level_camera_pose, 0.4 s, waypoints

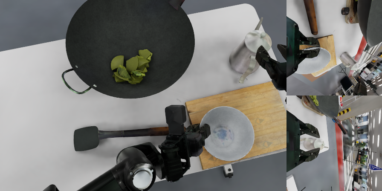R 371 768 425, -6 50 87, 100 0 7, 47. L 193 934 228, 49 69 52, 86 -49 -15, 7. Camera 998, 0 94 34, 100 0 0
R593692356494550587600500507047 L548733307549569552586451485007

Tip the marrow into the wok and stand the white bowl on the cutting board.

R593692356494550587600500506049 L550735306551569552585450484000
